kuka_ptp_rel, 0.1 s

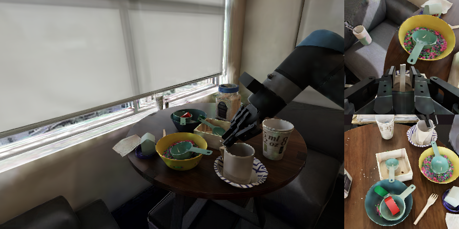R joints -179 -81 132 -173 -68 -31, 513 234 141, 49 38 -79, 62 -79 0, 26. Camera 307 622 393, 69 -62 -38, -69 -72 -7

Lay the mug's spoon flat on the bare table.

PTP_REL {A1 0.16, A2 0.59, A3 -0.16, A4 -0.49, A5 -0.09, A6 0.15}
